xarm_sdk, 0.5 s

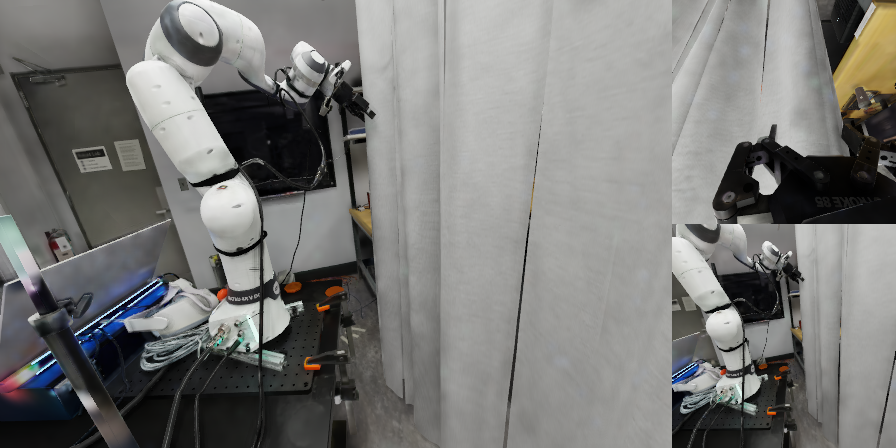R 366 494 571, 68 20 -71, -27 96 1, 88. Camera 295 -533 468, -11 95 -28, 99 7 -13
arm.set_servo_cartesian([366.4, 493.6, 571.3, 178.9, 44.8, -165.0])
arm.set_gripper_position(850)

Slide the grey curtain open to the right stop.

arm.set_servo_cartesian([397.2, 368.4, 571.1, 180.1, 44.7, -164.7])
